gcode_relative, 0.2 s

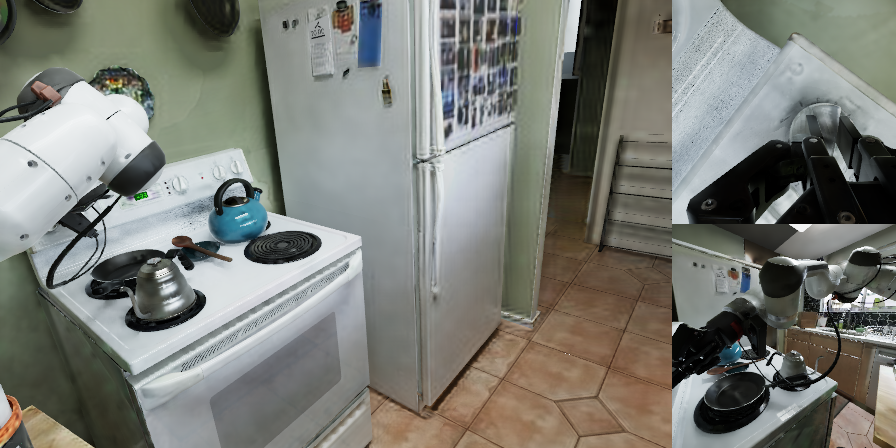R 433 671 193, -18 81 -56, -53 40 75, 19. Camera -78 -605 555, 78 51 -37, 52 -85 -8

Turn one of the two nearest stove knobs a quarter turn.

G91 G1 X0.1 Y-0.1 Z-0.2 A1.9 B11.3 C-3.9 S0.4
